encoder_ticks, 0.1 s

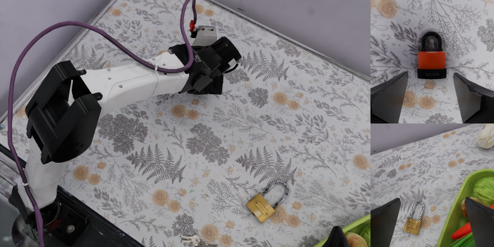R joints 10 31 28 -6 8 19, 274 -268 227, 98 3 -17, -2 -96 -29, 93. L joints -22 126 98 -39 -27 -45, 475 172 44, 49 29 -82, 49 -87 -1, 68. Camera 139 -6 762, 29 19 -94, 54 -84 0
2162,2402,2362,1975,2143,2265,93,1792,3484,3162,1607,1743,1534,68

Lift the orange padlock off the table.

2243,2604,2497,1948,2105,2170,93,1791,3501,3116,1676,1746,1532,68
